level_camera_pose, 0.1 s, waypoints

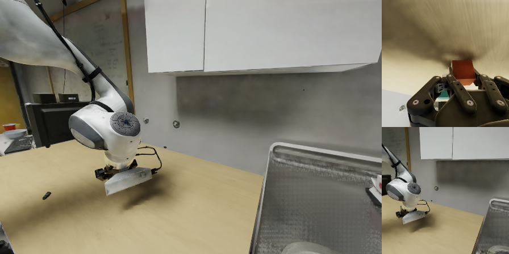R -295 342 519, -41 76 50, -78 0 -62, 40. Camera 365, 0 24 97, 100 -2 0
R426586380459576550422500438040

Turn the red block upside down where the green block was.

R426586380460576551422500438079
